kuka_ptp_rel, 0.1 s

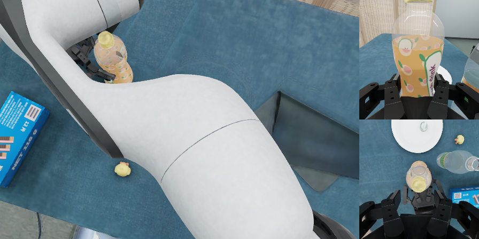R joints 25 38 25 -70 -13 104 106, 535 242 276, -4 2 -100, -98 21 4, 56. L joints 41 41 -19 -110 -52 97 98, 523 234 125, -4 -97 -24, -100 2 7, 48. Camera 262 -6 992, 21 7 -97, 32 -95 0

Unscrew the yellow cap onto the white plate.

R: PTP_REL {A1 0.02, A2 0.02, A3 0.01, A4 0.08, A5 -0.06, A6 -0.13, A7 -0.20}
R: GRIP(56.1)
L: PTP_REL {A1 0.04, A2 -0.02, A3 -0.03, A4 -0.09, A5 -0.07, A6 0.01, A7 0.21}
L: GRIP(8.3)
